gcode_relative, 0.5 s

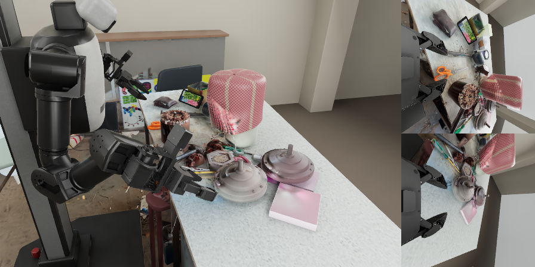R 386 -428 163, 75 30 -59, 38 -93 0, 76. L 268 331 152, 76 -18 -63, -23 -97 0, 74. Camera 197 -1088 720, 21 85 -49, 97 -23 2

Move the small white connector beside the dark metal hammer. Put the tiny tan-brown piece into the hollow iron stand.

T1 G91 G1 X9.6 Y29.3 Z-1.0 A-0.6 B1.5 C1.4 S42.4
T2 G91 G1 X8.2 Y-6.1 Z-13.5 A1.1 B6.1 C2.0 S36.1
